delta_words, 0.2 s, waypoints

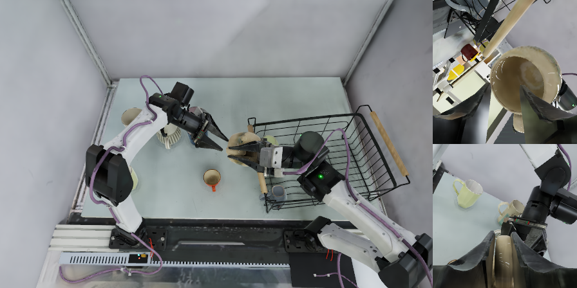R 26 624 341, -100 -6 5, 7 -60 80, 16. L -4 711 424, 85 49 -21, 52 -68 52, 31. Camera 966, -3 86 51, 100 3 0

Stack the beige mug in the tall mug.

R right 4 up 31 tipaway 6 cw 1 tipleft 5 close 16 L left 2 up 22 near 15 tipnear 1 cw 1 tipright 3 open 1
